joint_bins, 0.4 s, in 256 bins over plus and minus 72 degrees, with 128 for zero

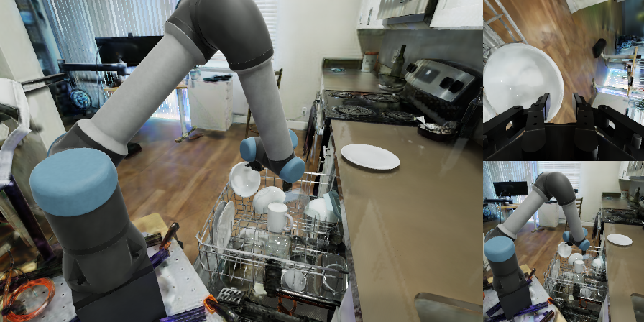R joints -183 -41 107 -152 -39 174, 582 294 -71, -1 78 -63, 0 63 78, 32. Camera 32 -425 435, 51 71 -49, 81 -58 1

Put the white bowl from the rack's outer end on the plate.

134 136 124 117 128 137 97
